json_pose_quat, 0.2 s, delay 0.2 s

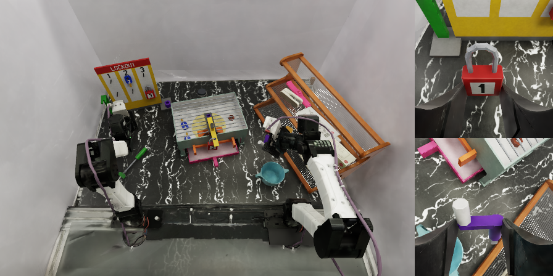R 259 -212 186, 49 66 -56, 87 -41 27, 57. L 431 401 87, 91 25 -33, 27 -96 2, 42. Camera -192 2 962, 51 2 -86, 1 -100 -2
{"right": {"position": [0.259, -0.212, 0.186], "rotation": [0.137, -0.712, -0.524, -0.447], "gripper": 0.057}, "left": {"position": [0.431, 0.401, 0.087], "rotation": [0.071, -0.807, -0.114, -0.575], "gripper": 0.042}}

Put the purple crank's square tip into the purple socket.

{"right": {"position": [0.268, -0.221, 0.239], "rotation": [0.148, -0.740, -0.344, -0.559], "gripper": 0.016}, "left": {"position": [0.486, 0.429, 0.125], "rotation": [0.084, -0.722, -0.093, -0.681], "gripper": 0.000}}
